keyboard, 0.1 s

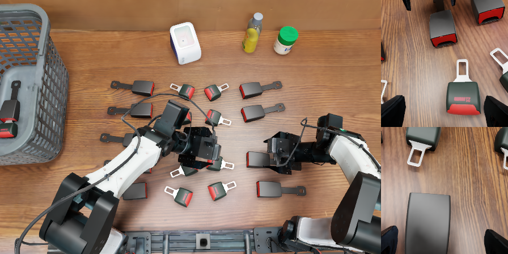R 249 821 220, -68 71 16, 6 -16 98, 72. L 70 783 218, 77 64 0, -19 22 -96, 67. Camera 888, 1 94 35, 100 -1 0

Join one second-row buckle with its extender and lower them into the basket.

L> d1 f4
